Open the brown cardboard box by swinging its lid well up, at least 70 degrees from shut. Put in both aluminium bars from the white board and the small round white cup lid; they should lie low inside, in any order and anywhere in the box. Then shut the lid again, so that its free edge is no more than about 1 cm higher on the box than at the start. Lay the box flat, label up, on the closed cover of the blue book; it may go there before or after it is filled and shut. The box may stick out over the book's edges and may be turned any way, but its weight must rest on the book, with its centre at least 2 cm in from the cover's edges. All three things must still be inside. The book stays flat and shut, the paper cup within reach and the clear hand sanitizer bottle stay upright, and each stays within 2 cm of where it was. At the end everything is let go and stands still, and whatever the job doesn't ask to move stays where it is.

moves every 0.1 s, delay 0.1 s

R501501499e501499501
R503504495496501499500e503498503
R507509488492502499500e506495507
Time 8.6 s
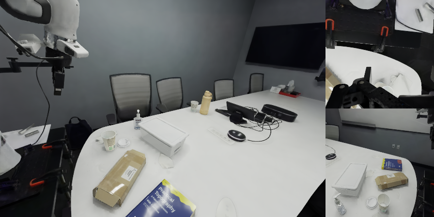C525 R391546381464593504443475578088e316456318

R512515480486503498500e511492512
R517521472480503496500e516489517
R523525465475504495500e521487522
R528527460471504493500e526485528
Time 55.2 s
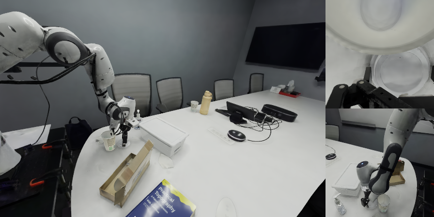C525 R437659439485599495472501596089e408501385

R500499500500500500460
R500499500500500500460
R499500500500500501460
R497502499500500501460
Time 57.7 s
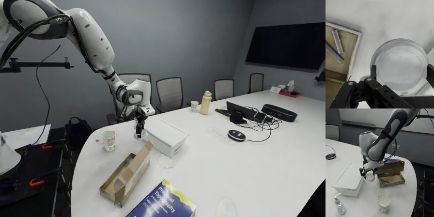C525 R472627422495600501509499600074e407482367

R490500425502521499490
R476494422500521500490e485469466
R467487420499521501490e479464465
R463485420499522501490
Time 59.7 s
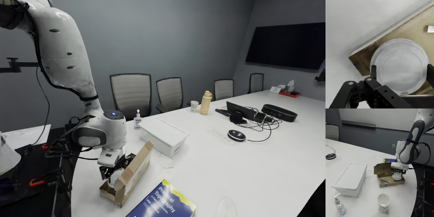C525 R454643359495600503580502560074e408478346

R501495499
R499497499
R497499498
R496500499
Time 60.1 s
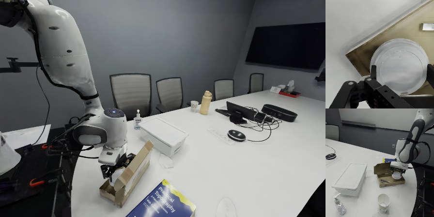C525 R455642359496600502580501560074e407477347

R496501499
R496500500
R497500500
hold
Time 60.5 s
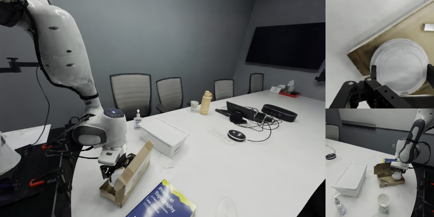C525 R454642359496600502580502560074e407477347

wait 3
R501509500
R501520500
R502531500
R503541500
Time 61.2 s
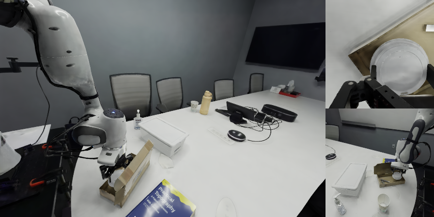C525 R453643359495600502580503560074e408479347

R507541500
R510538501
R511532501
R511527502
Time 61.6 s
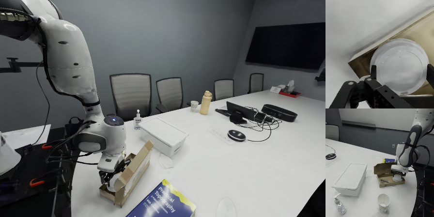C525 R452650358494600502580504560074e412483347

R511521502
R510516502
R509513501500500498515
R509511501500500498515
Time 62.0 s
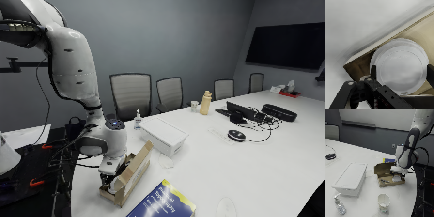C525 R453654358494600502580504560074e414487348

R509511501500500498515
R508511501500500498508
R507510501
R504509501
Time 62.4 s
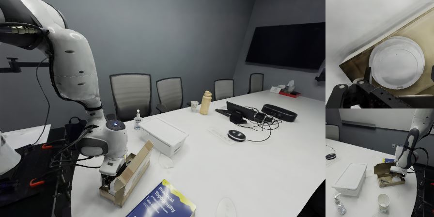C525 R454655358495600502580503560089e415488348

R502505501
R501502501
hold
R500497500
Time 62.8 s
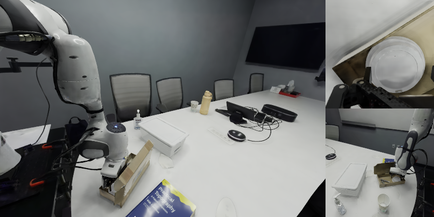C525 R455657359495600502580502560089e416490348

R500497500
R499487500
R499477500
R498467500
R495459500500503501500
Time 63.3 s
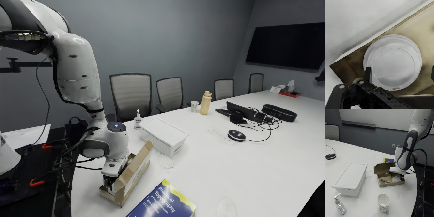C525 R456656359497600503580501560089e415489348

R489456505499511502460
R485455511499519502460
R479455525499529502460
R475455537499537502461
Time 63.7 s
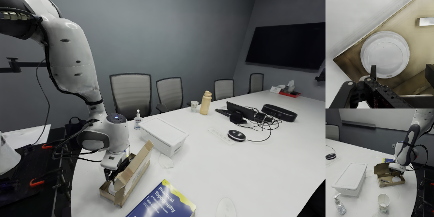C525 R458646360499600503586500552070e410482350

R472464540499542502471e466466527
R472471539499545502481e469473528
R474485530498546502491
R477496521497546502500
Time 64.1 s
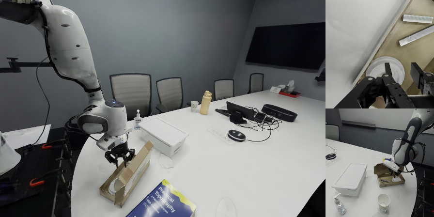C525 R454638373500600503599499514036e403475359

R482506513497542502500
R485513510498537501500
R489517504499528501500
R494519500499521501500
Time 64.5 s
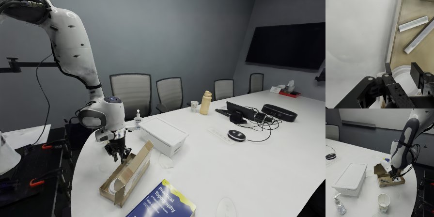C525 R449639379500600501597500474036e400475367

R498515497499513501500
R501510498499508500500
R502505500500505500500
R501502502500503500500
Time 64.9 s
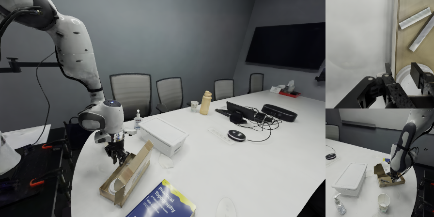C525 R448643379500600500593500463036e402477369

R500501502
R500501502
R499501502
R499501501
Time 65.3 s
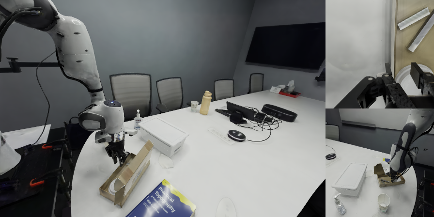C525 R448643379500600500592500461036e402478369

hold
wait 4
R500511500
R501521499
R501529499
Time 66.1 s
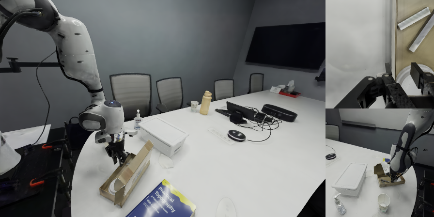C525 R448644379500600500592500461036e402479370

R502533499
R502530500
R503526500
R504517500
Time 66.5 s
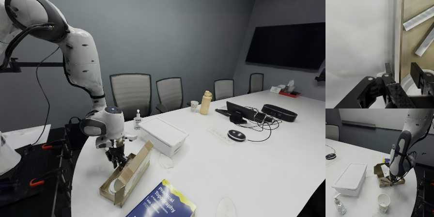C525 R447652379499600499592500461036e406485371

R504509501
R504503501502500499465
R503500501502500499465
R502499501502500499469
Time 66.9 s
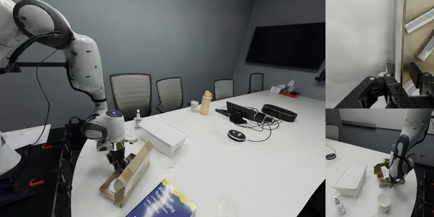C525 R448655379499600499592500460027e409488372

R501499500501500500479
R501499499501500500488
hold
hold
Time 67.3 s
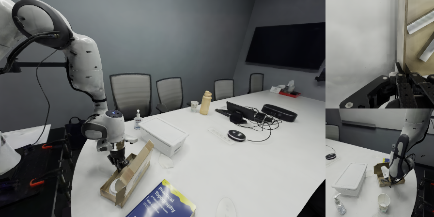C525 R448655379499600500591500459004e409488371

hold
hold
hold
hold
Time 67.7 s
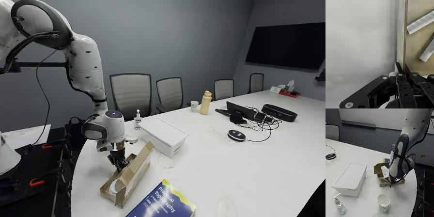C525 R448655379499600500591500459004e409488370

hold
R500489501
R500479501
R501468500
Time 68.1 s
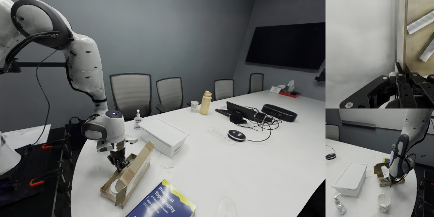C525 R449655379500600500592500460004e409488370

R500459498
R507452486
R515449476
R527451463499500503497
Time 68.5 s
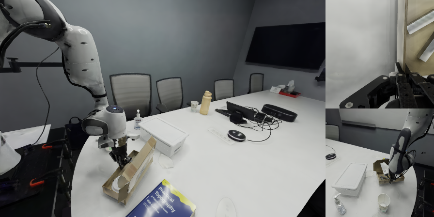C525 R453647378501600501592499460004e406482368

R536455454499500503497
R542461448499500503497
R547466445499499503497
R550473443498499503497e506496465
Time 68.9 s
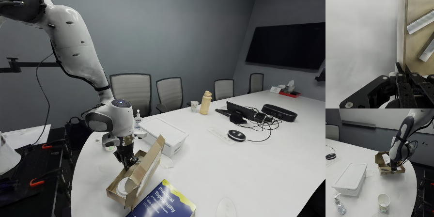C525 R465635365501600501591499459004e403475361

R551478443498499502497e510502466
R551486443
R551494445
R546507454500499502497
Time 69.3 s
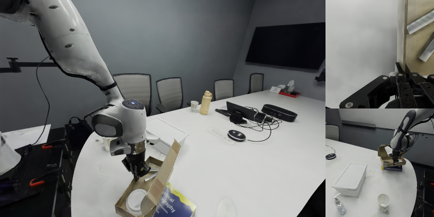C525 R480628346501600500591499458004e405475351

R541519462
R528527477500498502497
R518529489499498503497
R509522499499499503497
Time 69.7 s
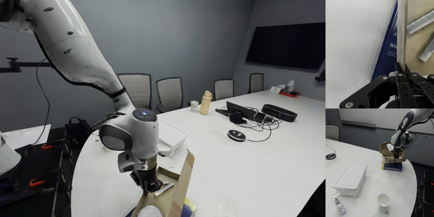C525 R491631333502600501591498458004e410481345

R505513504
R504506505
R503501503
R502499502
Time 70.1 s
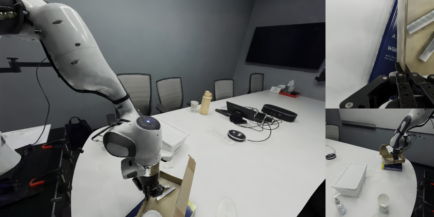C525 R492635333501600501591499459004e413485344

hold
hold
R498502500
R498502500
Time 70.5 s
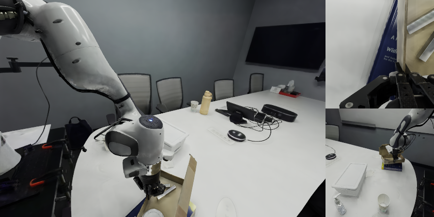C525 R493635334500600501592500460004e413485344

hold
hold
hold
hold
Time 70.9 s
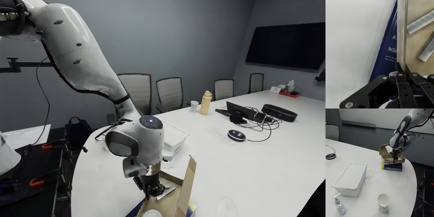C525 R492635334499600500591501459004e414486344

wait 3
R500507498
R500515499
R500520499
R502522499
R504519500
